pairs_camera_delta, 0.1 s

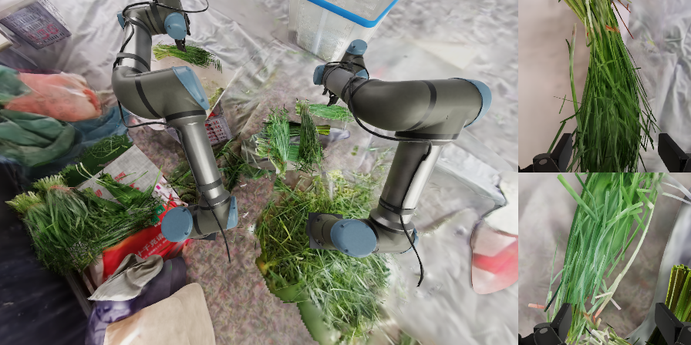R 430 -463 930, 2 28 96, 19 94 -28, 87. L -398 -714 798, -21 -12 97, 27 -96 -6, 87. Camera 946, -2 -28 -96

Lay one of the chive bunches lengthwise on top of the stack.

R: position x=+28 y=-16 z=+32 rotation rx=+0.1 ry=+3.7 rz=+13.0 grip=+1 | L: position x=+0 y=+0 z=+0 grip=+1
